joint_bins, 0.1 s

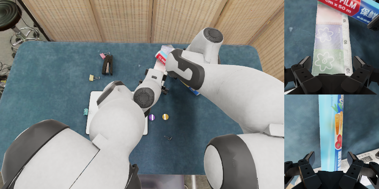R joints 4 40 3 -98 9 144 81, 692 -146 60, 9 13 -99, -81 59 0, 68. L joints -43 40 19 -122 7 193 -72, 613 -28 37, 53 -11 -84, -21 -98 0, 85. Camera 249 -9 839, 36 5 -93, 13 -99 0

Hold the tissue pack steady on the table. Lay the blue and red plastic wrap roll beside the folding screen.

128 129 128 128 128 129 128 191 129 130 127 130 128 128 128 255
